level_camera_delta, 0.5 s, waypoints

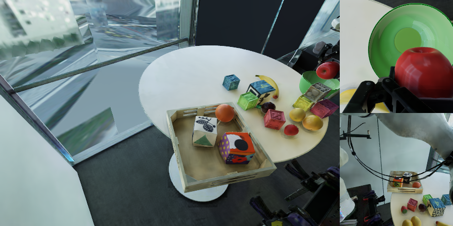R 681 389 614, -1 100 -2, 33 -1 -94, 72. Camera 518, 0 72 69, 100 0 0

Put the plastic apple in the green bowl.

R502544507502499499460
